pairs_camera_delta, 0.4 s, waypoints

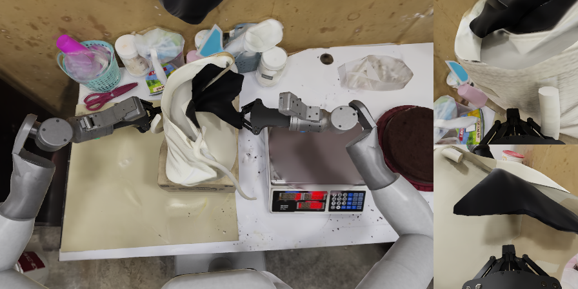R 47 -75 704, -97 -8 22, 10 -99 9, 0. L -152 -90 721, 72 -28 64, 34 94 4, 0. Camera 975, 0 -31 -95

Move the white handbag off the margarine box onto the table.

R: position x=-13 y=+5 z=-28 rotation rx=+0.4 ry=-1.8 rz=-1.5 | L: position x=+16 y=+6 z=-26 rotation rx=-0.1 ry=+2.2 rz=+2.4
